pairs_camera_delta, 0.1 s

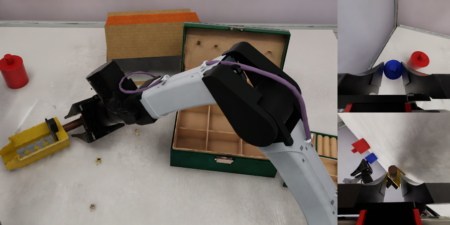R -218 26 868, -61 13 78, 38 91 14, 38. L -487 -97 911, -37 -52 77, 93 -27 26, 49. Camera 699, 1 -67 -74

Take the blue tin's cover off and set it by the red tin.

R: position x=-7 y=+1 z=+4 rotation rx=-0.1 ry=+0.1 rz=+0.6 grip=-1 | L: position x=+2 y=+4 z=+4 rotation rx=-0.7 ry=+0.3 rz=-0.3
